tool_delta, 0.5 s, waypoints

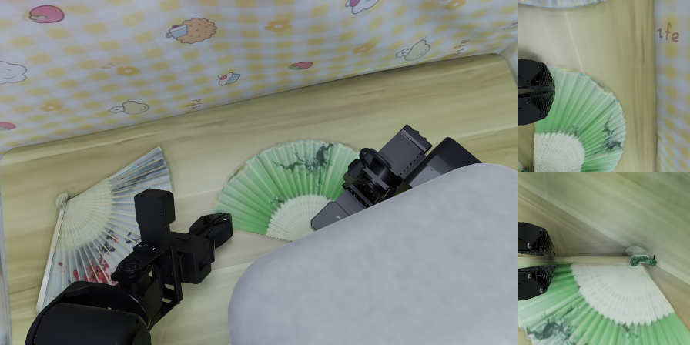R 175 868 162, 0 100 1, -69 0 72, 10. L -58 874 126, 42 73 54, 91 -37 -21, 0. Camera 889, 0 97 23, 100 0 0

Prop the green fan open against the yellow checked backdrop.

R504483500501501516490 L493498500500498500500
